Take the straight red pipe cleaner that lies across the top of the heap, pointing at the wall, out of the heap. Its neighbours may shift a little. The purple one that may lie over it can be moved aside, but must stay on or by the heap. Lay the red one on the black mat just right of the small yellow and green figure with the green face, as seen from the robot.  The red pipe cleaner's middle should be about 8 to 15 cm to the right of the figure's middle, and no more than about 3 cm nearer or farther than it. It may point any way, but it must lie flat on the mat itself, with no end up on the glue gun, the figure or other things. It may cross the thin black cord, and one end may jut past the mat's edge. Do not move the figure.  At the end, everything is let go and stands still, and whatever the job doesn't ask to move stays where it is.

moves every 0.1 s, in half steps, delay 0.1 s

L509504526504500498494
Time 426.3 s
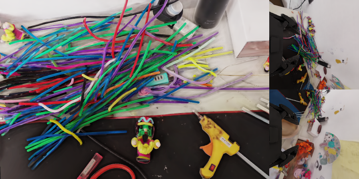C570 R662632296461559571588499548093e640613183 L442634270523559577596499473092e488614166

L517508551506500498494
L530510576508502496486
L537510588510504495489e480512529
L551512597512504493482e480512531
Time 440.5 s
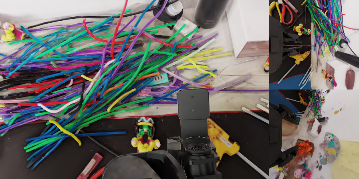C570 R662632296461559571588499548093e640613183 L531677281507590543600491503016e484624190

L473456519
L477464517e473496523
L487482509e475496515
L494494506
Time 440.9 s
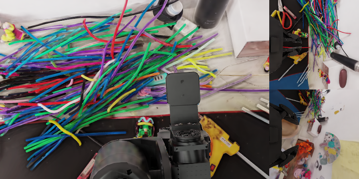C570 R662632296461559571588499548093e640613183 L527669284507590544600491504016e482625194

hold
hold
hold
hold
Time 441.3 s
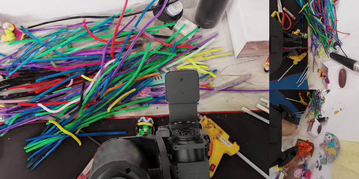C570 R662632296461559571588499548093e640613183 L526668285506590544600491503016e481624195

hold
hold
hold
hold
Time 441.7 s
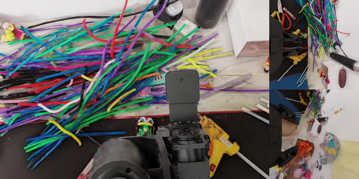C570 R662632296461559571588499548093e640613183 L526668285506590544600492503016e481624195

hold
hold
hold
hold
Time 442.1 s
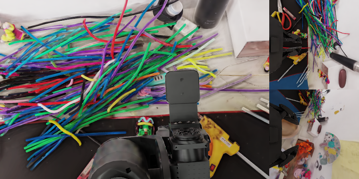C570 R662632296461559571588499548093e640613183 L526668285506590544600492503016e481624195

done
